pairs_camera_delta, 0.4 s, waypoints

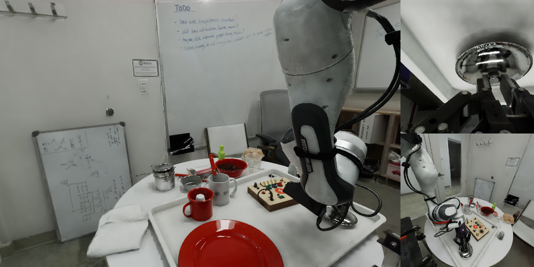R 452 245 629, 61 72 32, -26 -20 94, 16. Camera 450, -4 -97 -25

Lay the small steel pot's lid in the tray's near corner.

position x=-3 y=+9 z=+9 rotation rx=+1.1 ry=+0.9 rz=+1.6 grip=-16
